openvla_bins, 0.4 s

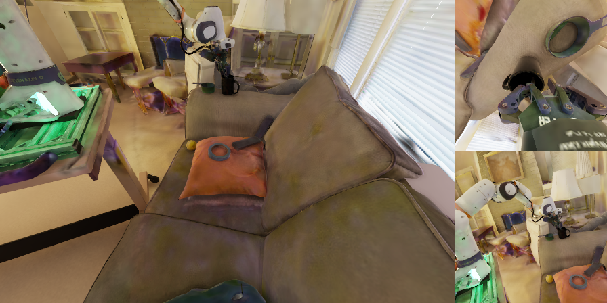R -18 -463 1041, 16 65 75, -56 -56 61, 41. Camera 685, 1 -74 -68

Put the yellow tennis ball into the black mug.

126 106 104 128 132 134 119
